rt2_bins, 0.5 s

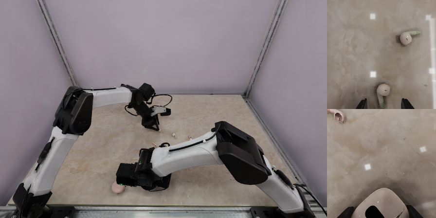R 166 13 19, 58 -13 -81, -27 -96 -3, 56. L 409 31 41, 2 -49 -87, -100 -3 0, 37. Camera -179 -11 642, 77 1 -64, 1 -100 -1

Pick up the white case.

0 124 118 148 98 123 157 113 117 119 146 126 135 115 146
